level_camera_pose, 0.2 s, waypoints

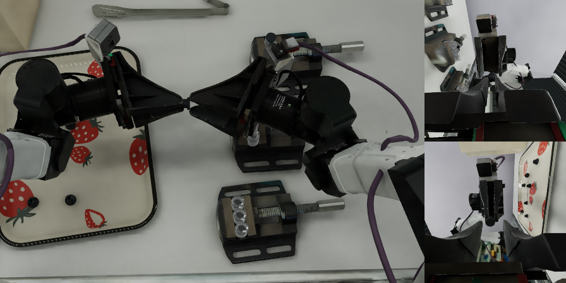R -9 687 335, -91 3 41, 1 100 -4, 40. L -46 683 335, 96 0 28, 0 -100 2, 10. Camera 857, 1 93 37, 100 -2 0
R498672334409503541501600496040 L488671334596500528500400502010

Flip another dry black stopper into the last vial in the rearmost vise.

R498671334409502541501600498040 L488671334596501528501400502000
